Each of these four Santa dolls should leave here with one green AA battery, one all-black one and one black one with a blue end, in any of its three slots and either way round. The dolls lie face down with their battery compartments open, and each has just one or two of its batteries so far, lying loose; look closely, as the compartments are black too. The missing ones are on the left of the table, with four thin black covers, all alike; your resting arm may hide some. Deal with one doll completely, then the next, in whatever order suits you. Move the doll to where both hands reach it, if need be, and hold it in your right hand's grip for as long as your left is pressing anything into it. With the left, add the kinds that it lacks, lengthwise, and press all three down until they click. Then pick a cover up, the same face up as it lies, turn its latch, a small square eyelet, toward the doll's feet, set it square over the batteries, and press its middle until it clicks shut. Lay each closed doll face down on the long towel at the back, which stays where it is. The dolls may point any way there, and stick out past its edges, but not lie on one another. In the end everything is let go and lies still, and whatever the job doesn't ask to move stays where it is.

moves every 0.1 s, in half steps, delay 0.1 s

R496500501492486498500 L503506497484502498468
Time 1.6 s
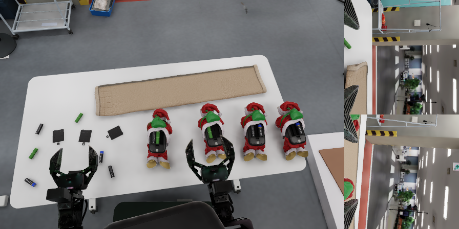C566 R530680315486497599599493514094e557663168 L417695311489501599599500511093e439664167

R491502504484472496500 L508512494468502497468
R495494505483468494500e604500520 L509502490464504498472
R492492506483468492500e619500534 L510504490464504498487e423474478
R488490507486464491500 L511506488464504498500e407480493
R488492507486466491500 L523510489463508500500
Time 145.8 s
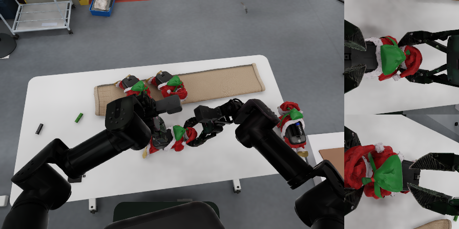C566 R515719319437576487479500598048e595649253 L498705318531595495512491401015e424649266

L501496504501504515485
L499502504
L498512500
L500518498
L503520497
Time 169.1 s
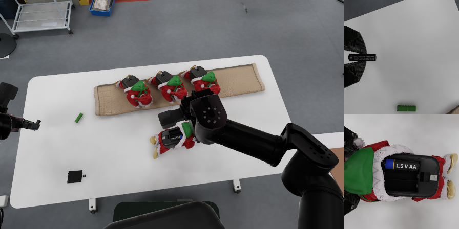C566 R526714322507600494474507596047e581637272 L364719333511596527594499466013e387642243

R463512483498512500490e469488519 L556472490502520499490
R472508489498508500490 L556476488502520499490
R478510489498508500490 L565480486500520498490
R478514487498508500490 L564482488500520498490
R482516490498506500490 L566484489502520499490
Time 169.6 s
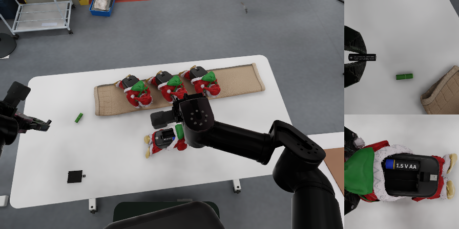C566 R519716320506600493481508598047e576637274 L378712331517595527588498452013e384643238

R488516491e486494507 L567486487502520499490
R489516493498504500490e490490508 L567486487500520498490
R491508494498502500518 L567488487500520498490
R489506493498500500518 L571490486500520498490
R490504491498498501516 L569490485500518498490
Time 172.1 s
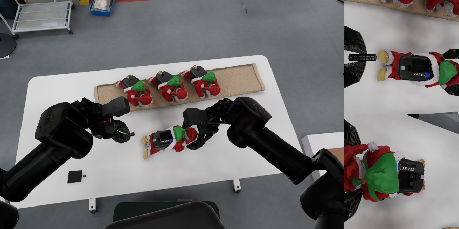C566 R515719318448585488479501598064e596645257 L464702316541591503520495402013e394647248

R502500500499500512500 L531502497500510498490
R502502499497500512500 L528502496500510498490
R502502500498502510500 L521502497499508498490
R502502500498502508500 L519500498500508500490
R502502499499500506500 L517500498
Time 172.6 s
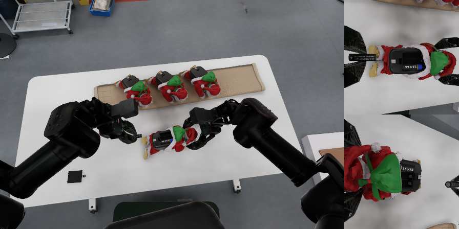C566 R514719318440579487478500598064e597646255 L470702316542591500512495401013e397648251

R502502499499500506500 L519500498500506498490
R502500499499502506500 L517502498499506498490
L511502498
R502500500500500502460 L506500499
R502500500500500502460
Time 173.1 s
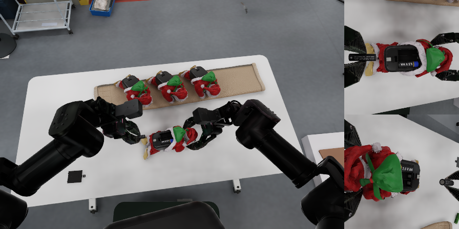C566 R515719318437577487479499598057e597646254 L472703315542591499509494401013e398648252

R501502496498500500460
R499502496498500500460
R499502496498500500460
R499502496498500501460
R499502496500500502460
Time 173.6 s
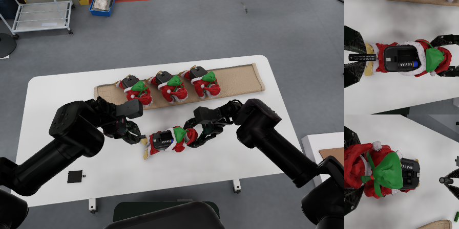C566 R515718319437577487479499598048e597646254 L473703315542591499509494401013e398648252

R499502496
R499502496
R499502496
R499502498
R499502498
R499502496
R499502496
R499502498
R499502498 L522496501502500500490
R499502498 L545492502502498500490
R499502498 L566490501504498501490
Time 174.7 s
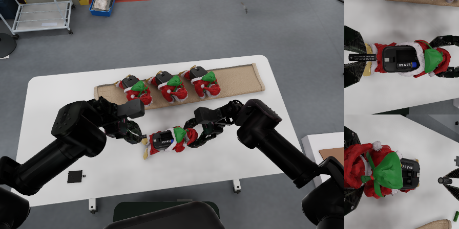C566 R515719319437577487479499598048e597646254 L475702315542591499510494401013e400648253

R499502496 L573492503
R499502496 L559496501502500500490
R499502498 L551504503502496500490
R499502498 L552510506503494503490
R499502498 L551514502
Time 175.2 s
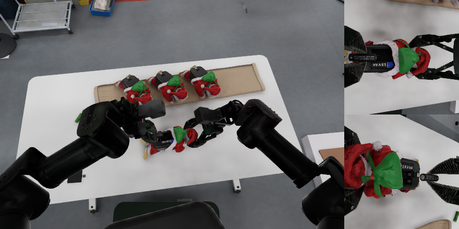C566 R515719319437577487479499598048e597646254 L490702316541591502513497401013e411650259

R499502498 L538518503502498500490
R499502498 L524518503
R499502498 L519518498
R499502498 L510514500
R499502498 L508512500
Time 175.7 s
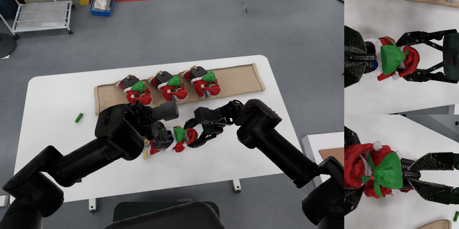C566 R515719319437577487479499598048e597646254 L498706317541591504514498401013e418653261

R499502498 L504508501500500500514
R499502498 L502504500500500500507
R499502498 L500502500501500502505
R499502498
R499502498 Le505506495
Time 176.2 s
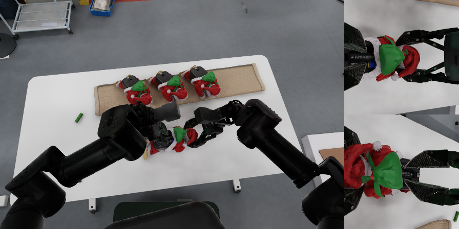C566 R515719319437577487479499598048e597646254 L499707316540592504514498401020e419653261

R499502498 Le503508495
R499502498 L503502497
hold
L496486501
L494472501
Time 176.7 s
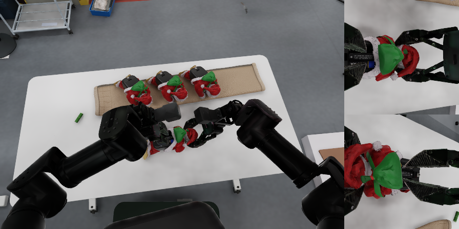C566 R515719319437577487479499598048e597646254 L499706316540592504514498401020e419653261

L474468504500500500519
L453474508500500500519
L435484514502498500515
L430490519502498500506
L437498514
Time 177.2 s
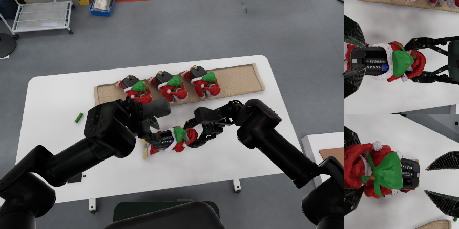C566 R515719318437577487479499598048e597646254 L488701318540592504514499401038e411650260

L437502514
L433504515
L430506517
L430508519500488502500
L428510520500480502500
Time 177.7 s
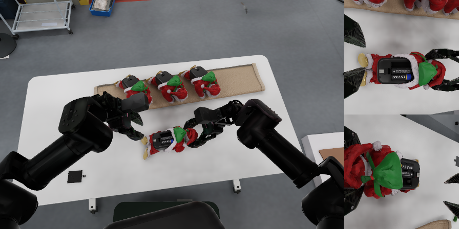C566 R515719318437577487479499598048e597646254 L472701323540592506517499401039e402648255

L432510519499478504500
L432512519499476504500
L430512521499474504500
L430512517497476503500
L432512517497476503500
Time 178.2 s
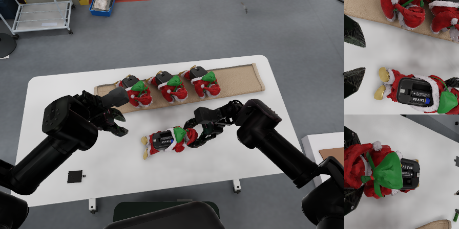C566 R515719318437577487479499598048e597646254 L456704328535593513537499407039e398648251

L430514521499476504500
L434514520499478504500
L434516518499476504500
L430516519498474501500
L432516517498476501500
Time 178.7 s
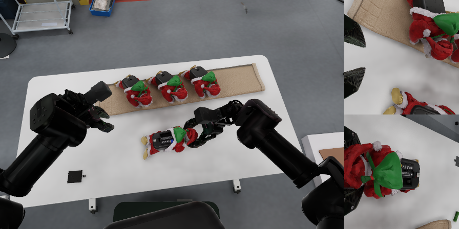C566 R515719318437577487479499598048e597646254 L440707333530594519555499417039e396649249

L432516519497476503500
L432518519497476503500
L436516520499478504500
L436516520499476504500
L434518520498474501500
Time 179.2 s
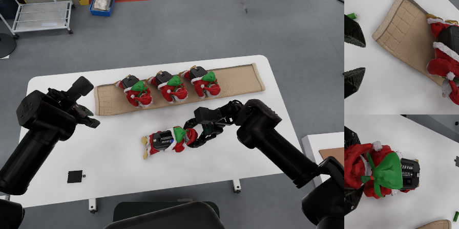C566 R515719318437577487479499598048e597646254 L423711338523595523571500430039e396649248

L436516518498476501500
L438516519498478501500e518508510
L445518518498478501500e520508513
L456518514496482501500
L462512512498486501500
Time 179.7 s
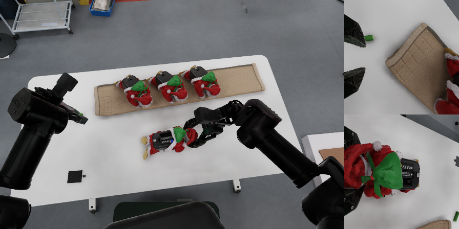C566 R515719318437577487479499598048e597646254 L410715342517595525582500443039e399650250

L469510511500486502500
L476512507500488500500
L482510506498490500500
L485508505498492501500
L487506505500492502500
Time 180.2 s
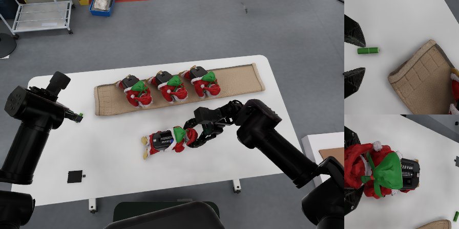C566 R515719318437576487479499598048e597646254 L403718345514596525588500453039e401649253

L487508503500492500500
L487508503498492500500
L487508503498492501500
L491502504
L496502499
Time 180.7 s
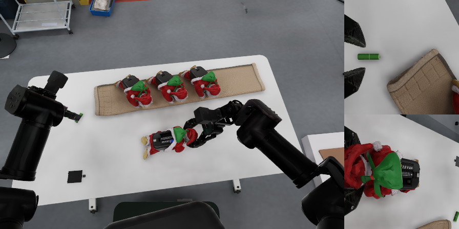C566 R515719318437576487479499598048e597646254 L400720346512596525591500458039e403649255

Le509508498
Le509508498
L505504497
hold
hold
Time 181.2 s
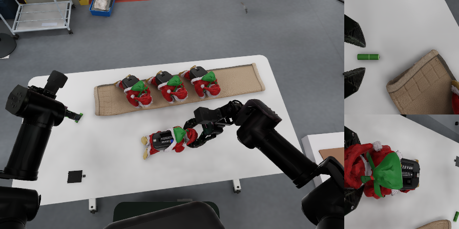C566 R515719318437576487479499598048e597646254 L400720346512596525591500458039e404650255

hold
hold
hold
hold
hold
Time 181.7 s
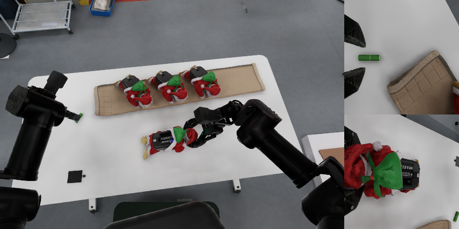C566 R515719318437576487479499598048e597646254 L399720346511596525591500459039e404650255

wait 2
L503518507500500500491
L504534511500500500491
L504536507500500498492
L503530507
L500526502
L502522499
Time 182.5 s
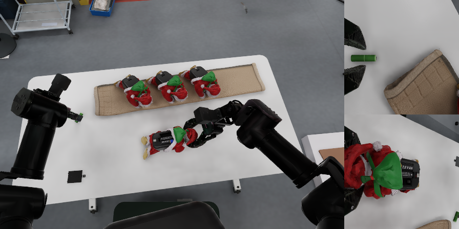C566 R515719318437576487479499598048e597646254 L400728347512596526591500458030e407652256

L500516500
L500514500
L500506500500498500470
L500502500500498500470
L500500500500500500480
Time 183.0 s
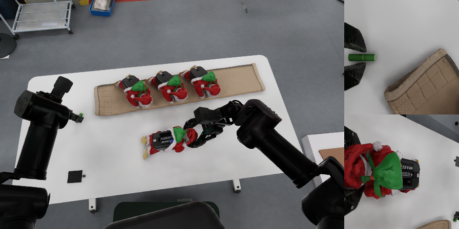C566 R515719318437576487479499598048e597646254 L400730347512596526591500459013e408652256

L502500500500500500487
L500500500500500500487
L500500500500500500487
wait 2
L500478500
L500458500
L497432505
L497418505
